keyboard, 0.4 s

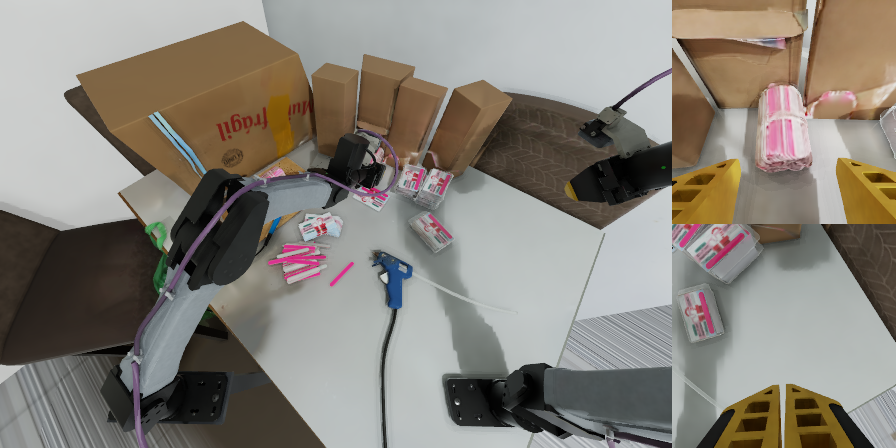R 425 328 265, -14 92 37, 94 1 33, 0. L 91 495 496, 45 46 77, 86 -1 -50, 62. Camera 547, 0 86 51, 100 0 0

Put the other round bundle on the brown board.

L> d4 f9 w9 k1 q2
